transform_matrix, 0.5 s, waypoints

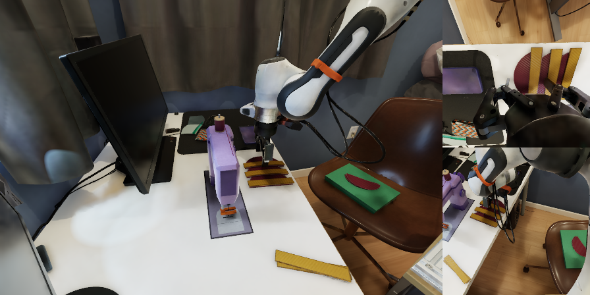R 542 285 19, 0 0 -100, -91 41 0, 89. Camera 98 691 460, 74 -39 -55, -48 -88 -2
matrix: -0.409 -0.912 0.003 0.542 -0.912 0.409 0.003 0.285 -0.004 -0.001 -1.000 0.019; gripper: 0.089

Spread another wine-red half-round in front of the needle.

matrix: -0.430 -0.903 -0.001 0.527 -0.903 0.430 -0.001 0.238 0.001 0.001 -1.000 0.070
